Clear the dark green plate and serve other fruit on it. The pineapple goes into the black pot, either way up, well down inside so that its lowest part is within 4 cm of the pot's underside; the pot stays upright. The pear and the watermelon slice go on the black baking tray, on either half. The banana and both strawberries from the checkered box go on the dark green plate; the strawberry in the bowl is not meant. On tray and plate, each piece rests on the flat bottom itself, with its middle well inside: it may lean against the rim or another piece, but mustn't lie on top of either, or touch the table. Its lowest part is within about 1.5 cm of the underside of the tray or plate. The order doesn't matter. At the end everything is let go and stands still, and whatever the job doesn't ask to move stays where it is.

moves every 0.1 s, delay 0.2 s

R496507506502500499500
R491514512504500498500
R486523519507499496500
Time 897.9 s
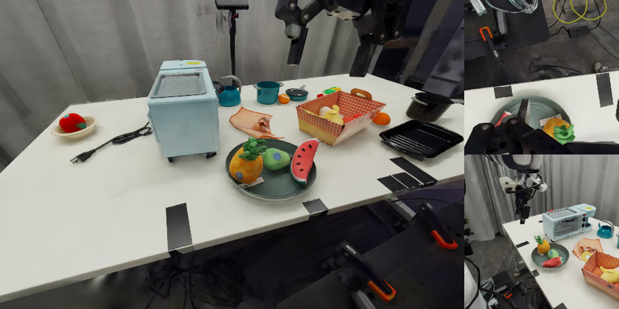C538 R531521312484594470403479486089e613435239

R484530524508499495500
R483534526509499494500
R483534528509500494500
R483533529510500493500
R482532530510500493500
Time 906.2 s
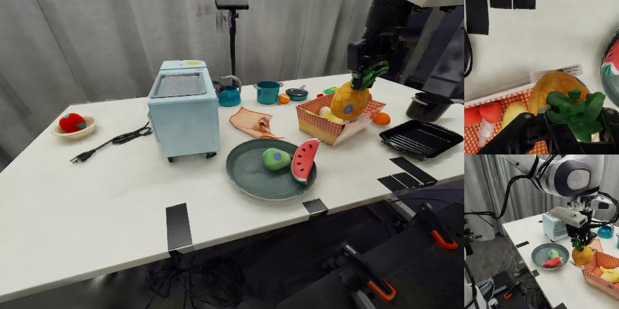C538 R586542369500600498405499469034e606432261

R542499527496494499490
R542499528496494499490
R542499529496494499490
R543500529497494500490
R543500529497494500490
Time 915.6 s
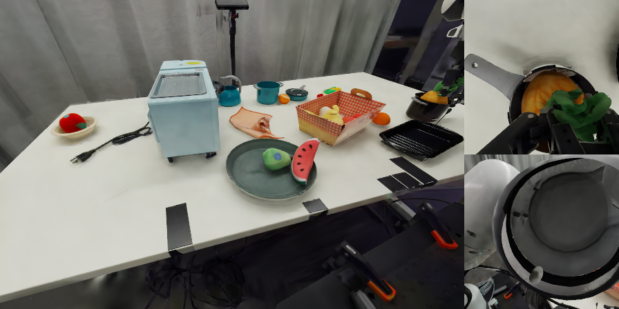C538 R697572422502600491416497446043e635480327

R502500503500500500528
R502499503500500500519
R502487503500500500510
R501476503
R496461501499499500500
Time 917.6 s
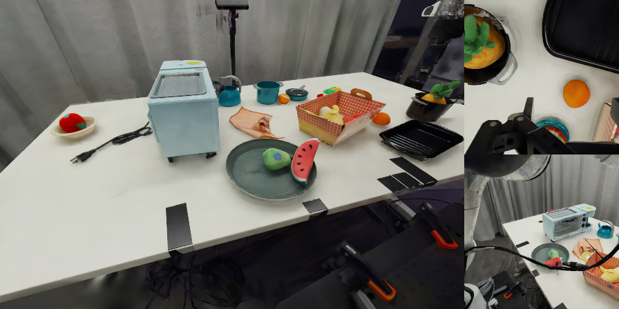C538 R660556414501600493427497432081e617453312

R456501462500489498500
R456501462500489498500
R456501463500489498500
R457501463500490498500
R457502464500490498500
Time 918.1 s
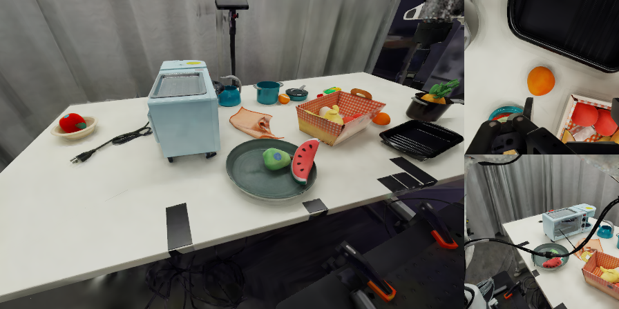C538 R643558407501600494435496424081e612446305

R458502464500491497500
R458502464500491497500
R458502465500491497500
R458503465501491497505
R459503466501491497505
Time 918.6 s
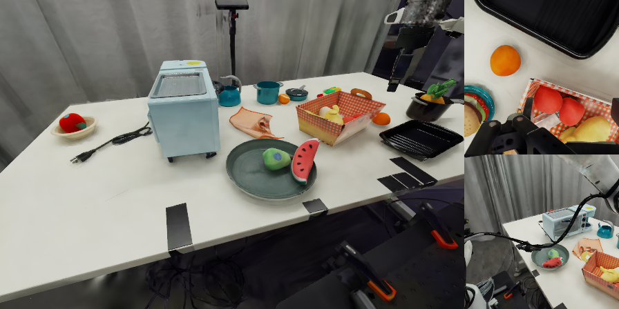C538 R624559400502600494444496418082e608441297

R460503466501491497505
R461503466501490497500
R461503466501490498500
R462503466501491498500
R462503467501491497500
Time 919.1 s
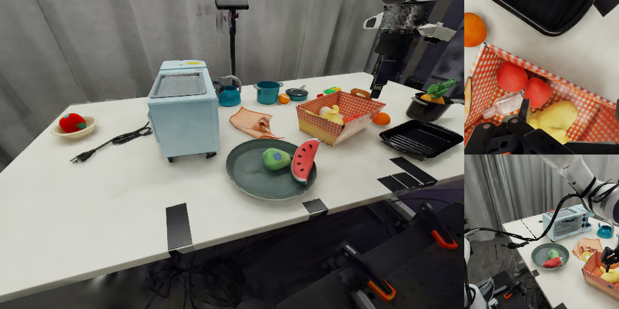C538 R607562393502600494452496412088e604439291

R462504468501491497500
R462504468501491497500
R462504468501491497500
R463504469502491497500
R464504469502490497500
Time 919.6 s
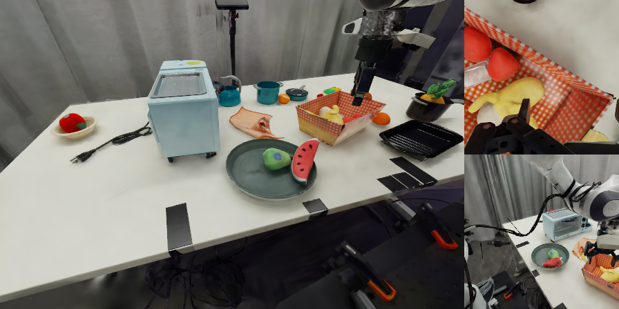C538 R591564386502600494459496409088e602437287

R464504470502490497500
R465505470502490497500
R465505470502491497500
R465505471502491497500
R466505471501491497500
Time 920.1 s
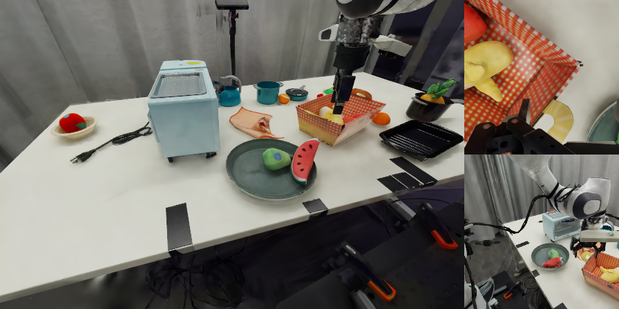C538 R574566379502600495468496405088e599436285

R466505472502491498500
R466505473502490498500
R466505473502490498500
R466506473502490497500
R466507474502491497500
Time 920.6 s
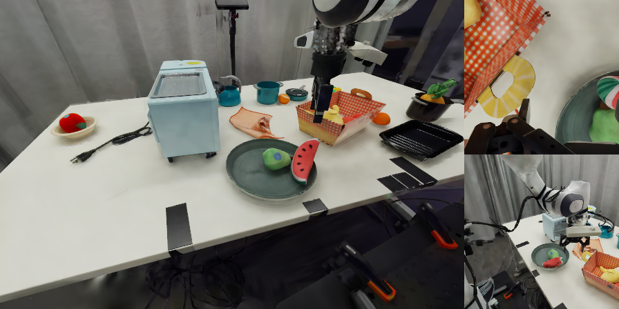C538 R558568372502600496477497403088e595436283

R466508475502490497500
R466509476502490498500
R479508482501492498500
R481508484501493497500
R484508487502494497500
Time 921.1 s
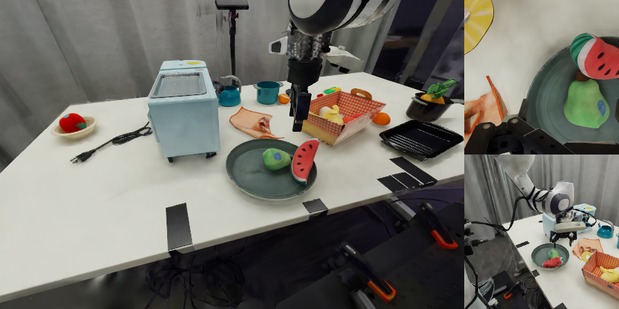C538 R542569364502600497487497401088e592437283

R483507488502494497500
R487506491502495498500
R489505492501495498500
R491505495501496498500
R492504495501496497500
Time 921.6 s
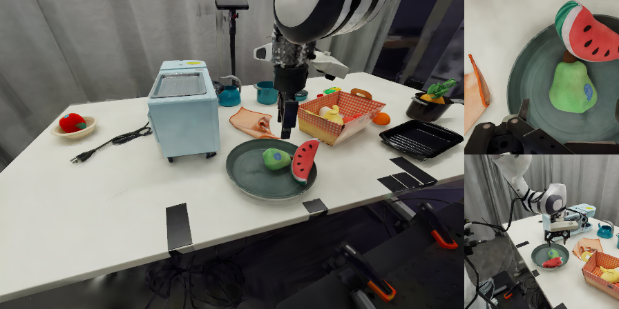C538 R535571360503600497491498400088e590437283

R492504495502496497500
R493504495502496497500
R494504495502496498500
R494504496501496498500
R496504497501496498500
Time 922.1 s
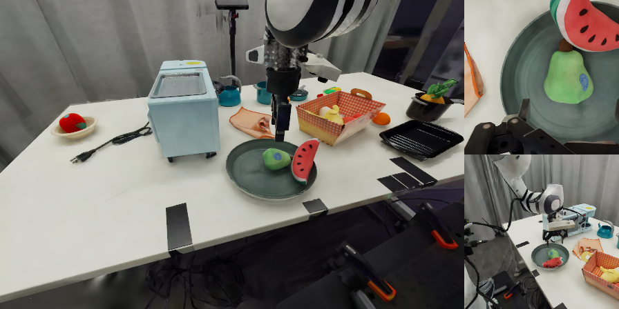C538 R530572358503600498493498400088e589438284

R498503498501497497500
R500503498501497497500
R502502498501497497500
R503502498501497497500
R504502498501497497500
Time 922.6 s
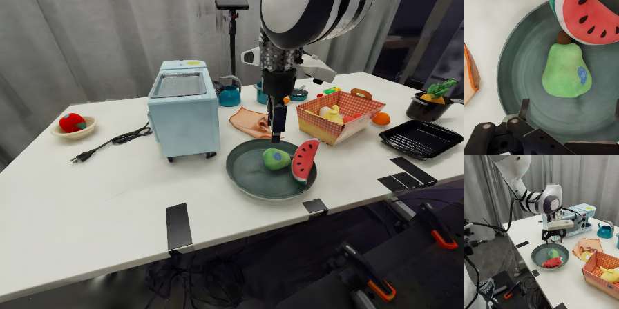C538 R529572358503600498494498400088e588438285

R504502498501497497500
R503501498501498498500
R503501497
R503500498
R503500498
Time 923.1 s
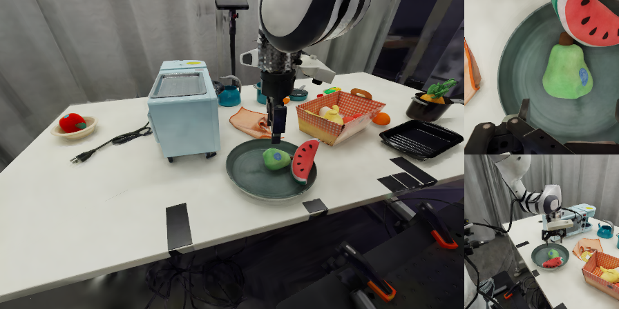C538 R529573358504600499496499400088e588438285

R503500498
R503500498
R503500498
R502500498
R502499499
R501498500
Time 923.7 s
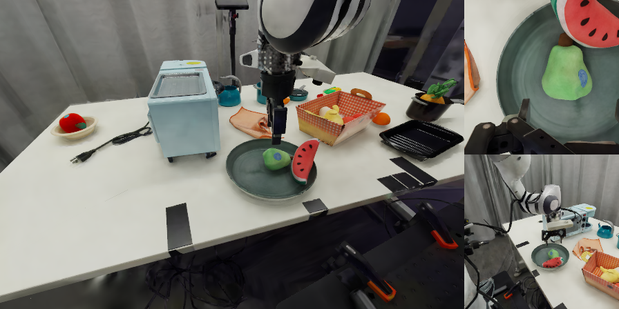C538 R529573358505600499497499400088e588438285

R501498500
R501498500
R501498500
R501498500
hold
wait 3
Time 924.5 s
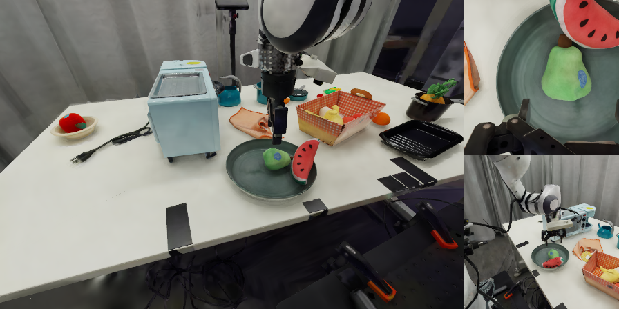C538 R530573358505600499497499400088e588438284

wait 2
R500510498
R501520496500498500500
R501533497
R499544499
R498550502
R497551503
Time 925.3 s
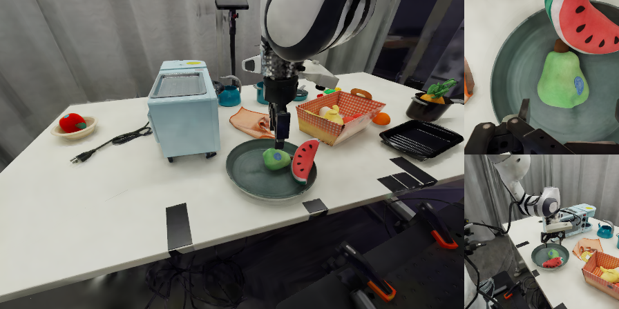C538 R531578356506600499498499400088e587439286

R496543504
R495534504
R494523504
R493514505
R493508506
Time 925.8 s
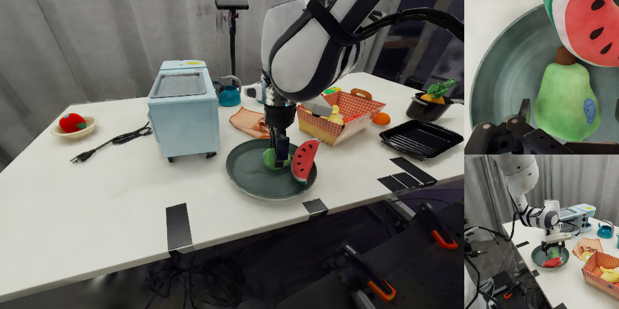C538 R532592355506600498498498400088e584443294

R493506506
R493505506
R493505506
R494506505501500501460
R495506504501500501460
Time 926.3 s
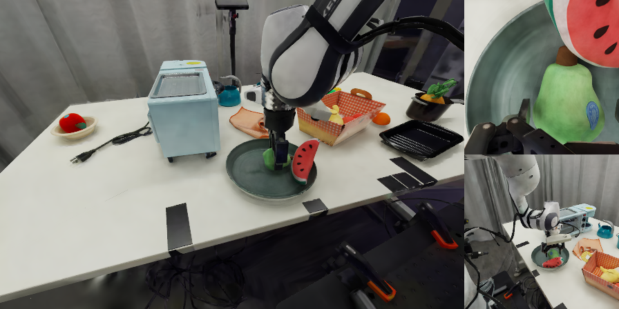C538 R532592355505600499498499400088e583444295

R497504503500500500460
R499502502500500500460
R500501501500500500460
R501500500500500500460
R498488500500500500460
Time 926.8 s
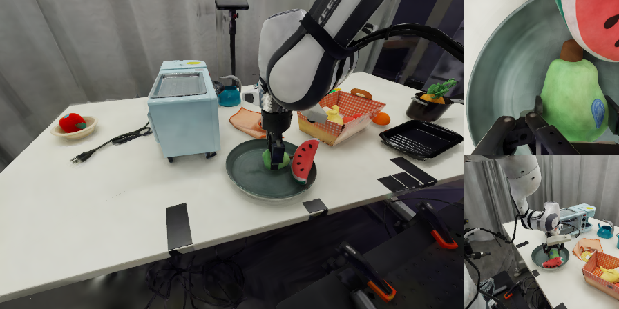C538 R530594356505600499498500400063e583445296

R495477500500500500460
R492459500
R490443498
R500439496499504500490
R510441495498507500490
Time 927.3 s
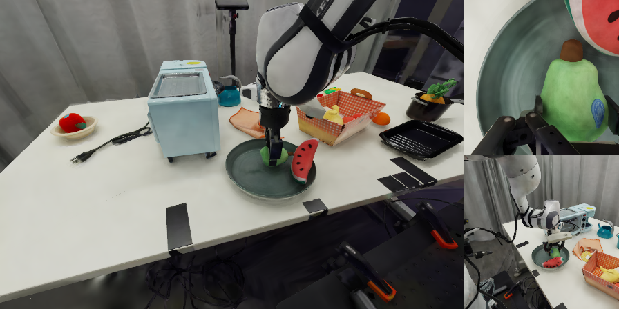C538 R528588359505600501498501400063e584443294

R526452496498509500490
R537462498498511500490
R545471499498512501490
R550477497498512501490
R551480495498512501490
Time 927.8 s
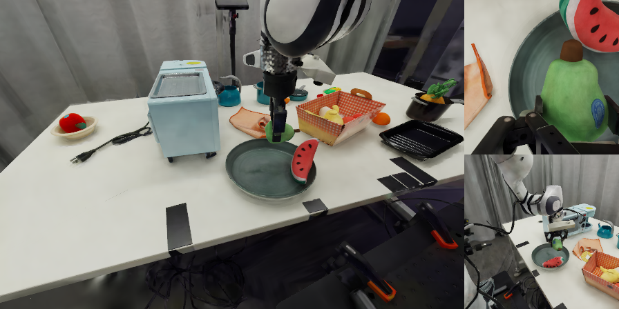C538 R536571364506600501487502401063e590438284

R550481494498511502490
R549482494498510502490
R549483494498510502490
R549485494498510502490
R549486494498510502490
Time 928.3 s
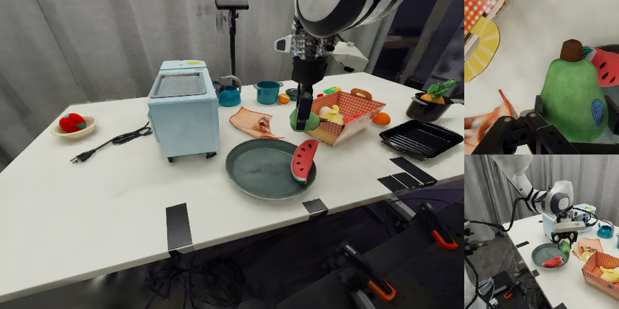C538 R554567368507600501472503404063e595435280

R548488494498509503490
R548489494498509503490
R547490494498509503490
R546490494498509503490
R545491494498509503490
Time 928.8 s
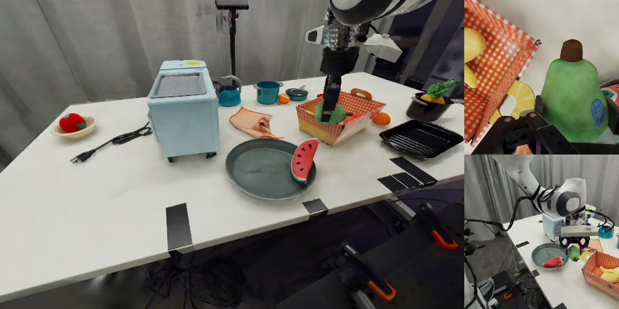C538 R571564372507600501460504409063e599434277

R545492495498509503490
R545493495498509503490
R544494496498509503490
R544494496498509503490
R543495497499508503490
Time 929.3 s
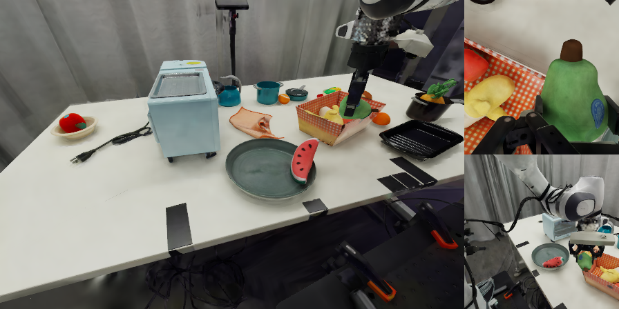C538 R589563375507600500447504415063e602434276

R543495499499508503490
R542496501499508503490
R542497503499509503490
R541499505499509503490
R541502507499509503490
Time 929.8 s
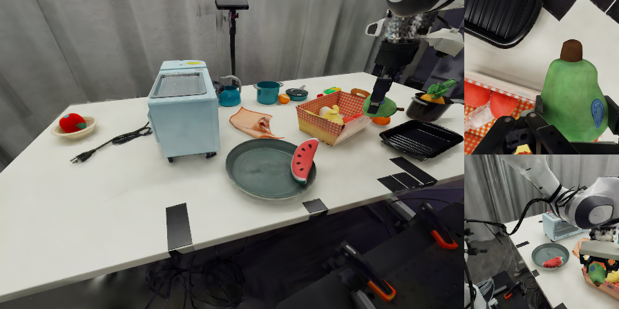C538 R607563377507600500436504423063e605434277

R541504508499508503490
R541506509499508503490
R540507510499508504490
R540508511500509504490
R539509512500509504490
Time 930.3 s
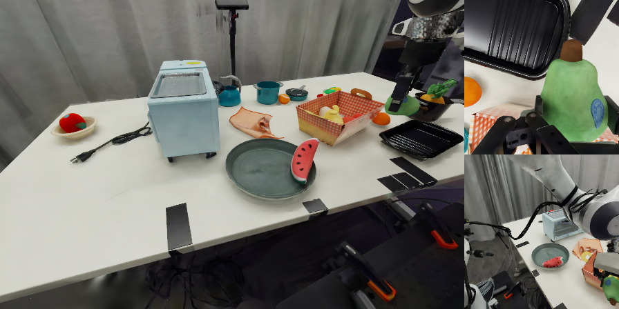C538 R626564380507600498425504434063e608435282

R539510513501509504490
R539511514501509504490
R539513514501509504490
R539514514501509504490
R538516515501510504490
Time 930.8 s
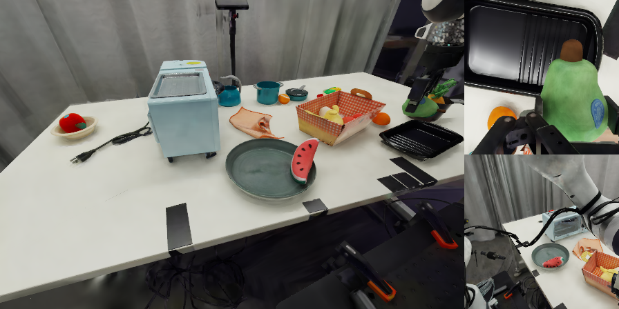C538 R641567383507600498418504444063e610438289

R538518515501510504490
R525514512501507504490
R522514511502505503490
R518513511502505503490
R517511510502505504490
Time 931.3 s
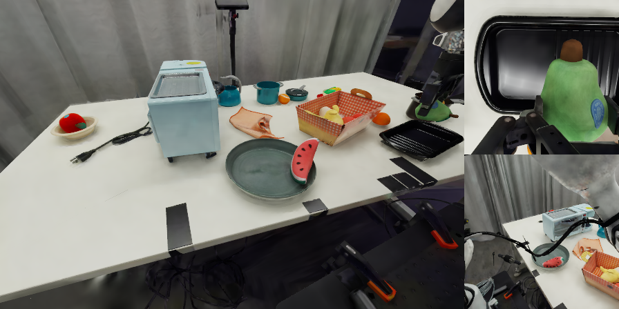C538 R657573387506600497411504455063e614442298

R513508508502504504490
R511507507502503504490
R509507507502502504490
R507506506502501504490
R507505506502501504490
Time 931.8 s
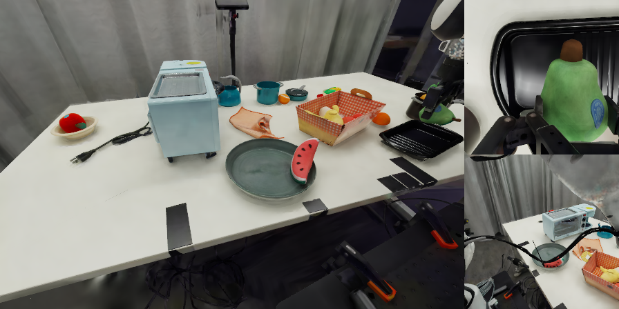C538 R663577389506600497408504460063e615445302

R506505505502501504490
R505504505502501504490
R505504505502501504490
R504504505502500504490
R502502504502500504490
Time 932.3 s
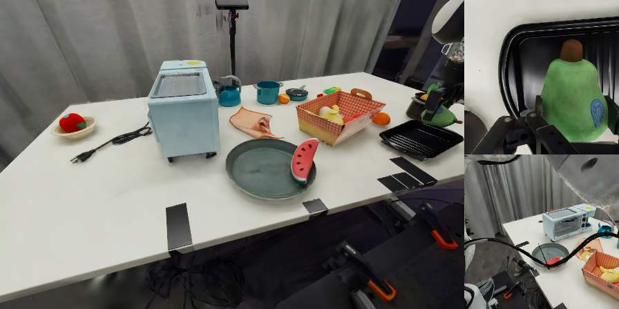C538 R666579390506600496407504462063e616447305

R499501503502500504490
R497500503502499504490
R496499502502499504490
R496499502502499504490
R496499502502499504490
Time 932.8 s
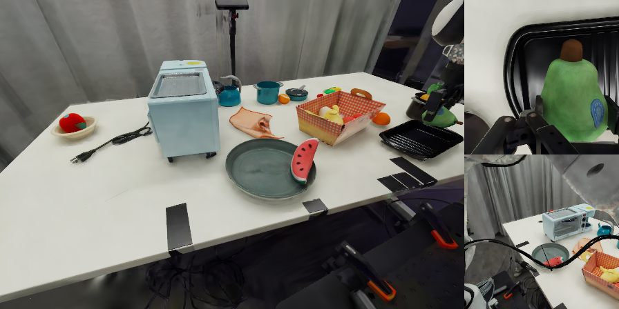C538 R667579390506600496407504463063e617448306

R497499501502499503490
R497499500
R497499500
R497499500
R497499500
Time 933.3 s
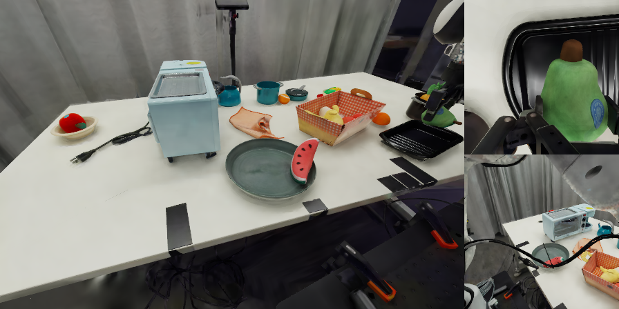C538 R667579391503600498407502463063e617448306

R498499499
R499499499
R500499498
R500499498
R499499498
R499499498
R499499498
R499499498
R499500498
R499500498
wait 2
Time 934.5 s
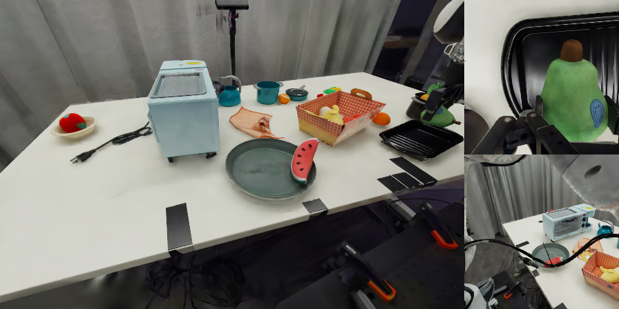C538 R666579391503600498407502462063e617448305

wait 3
R500511501499501499490
R500522501498501498490
R500531501498501498490
R501539502498502498490
R502537503
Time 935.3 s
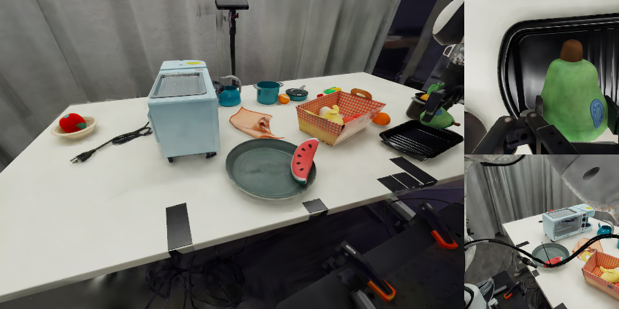C538 R666582390503600498408502462062e618448306

R503532504
R503522505
R503514506
R503508506
R503505507
